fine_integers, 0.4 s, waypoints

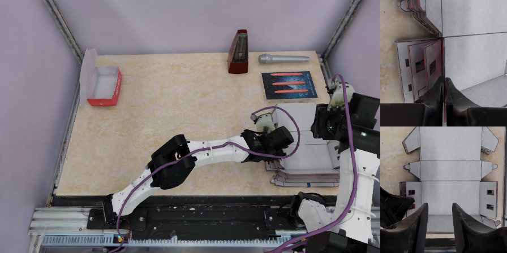R 237 -357 232, 71 -1 -71, -1 -100 0, 31. L 224 -269 67, 49 -48 -73, 0 -84 55, 2. Camera -165 19 969, 49 3 -87, 0 -100 -4
23688,-35702,23204,28987,-66,11990,3102,22424,-26877,6688,24910,1880,6464,207

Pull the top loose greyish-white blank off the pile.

23688,-35703,23203,28987,-66,11990,0,22442,-26487,9409,24918,1854,6438,0
